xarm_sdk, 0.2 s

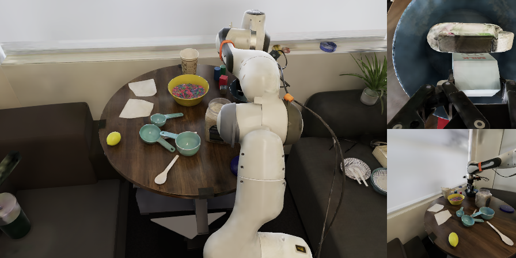R 746 -110 56, 0 0 -100, -82 57 1, 52. Camera -306 171 897, 70 -4 -71, -6 -100 0
arm.set_servo_cartesian([745.6, -110.2, 55.9, 179.7, 0.0, -124.6])
arm.set_gripper_position(500)

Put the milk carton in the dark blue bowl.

arm.set_servo_cartesian([751.0, -112.3, 50.3, 179.7, 0.1, -126.1])
arm.set_gripper_position(122)
